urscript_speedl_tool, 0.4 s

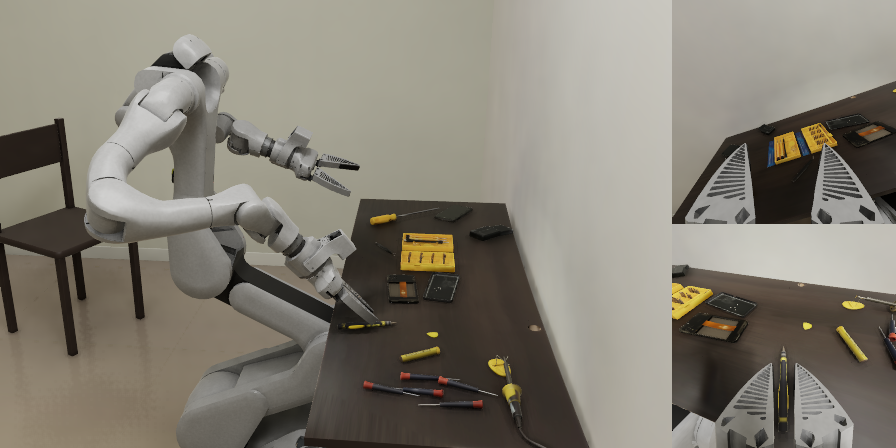R 75 776 1526, 67 73 13, 19 0 -98, 34. L 45 606 2030, 93 35 -10, -21 30 -93, 119. Camera 811, 0 34 94, 100 0 0

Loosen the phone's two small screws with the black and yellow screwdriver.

speedl(in_tool([-0.008, 0.000, 0.008, 0.00, 0.00, 0.00]), a=5) # right
rq_move(179) # right
speedl(in_tool([0.000, 0.000, 0.000, 0.00, 0.00, 0.00]), a=5) # left
rq_move(2) # left
